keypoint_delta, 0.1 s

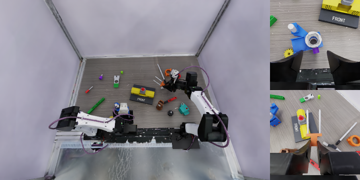R 191 789 474, -81 35 46, 49 -1 87, 18. L -98 862 280, 3 54 84, 100 -2 -2, 75. Camera 956, -3 87 49, 100 3 0

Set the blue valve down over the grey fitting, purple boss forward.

R499500503507498514489498483 L496500502492494506501487506
